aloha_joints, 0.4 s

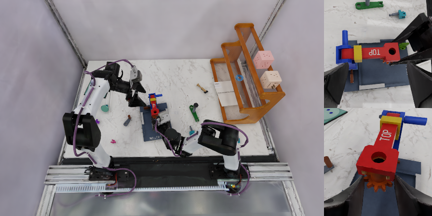R joints 69 112 39 73 45 -1, 267 63 107, 91 40 -2, 40 -91 0, 42. L joints -8 97 87 -64 64 64, 319 120 221, -1 -91 -41, -99 -6 15, 85. Camera -167 28 953, 50 0 -87, -1 -100 -1
[-0.139, 1.701, 1.527, -1.115, 1.126, 1.110, 0.99, 1.199, 1.954, 0.677, 1.268, 0.794, -0.020, 0.49]

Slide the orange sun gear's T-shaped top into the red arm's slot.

[-0.139, 1.701, 1.527, -1.115, 1.126, 1.110, 1.00, 1.201, 1.937, 0.654, 1.274, 0.804, -0.020, 0.66]
